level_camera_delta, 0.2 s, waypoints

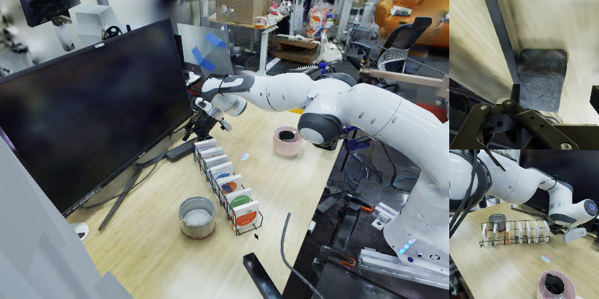R -152 760 961, -59 76 -29, 58 14 -80, 74. Camera 798, 0 63 78, 100 0 0

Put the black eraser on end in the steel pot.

R490512508501501504499
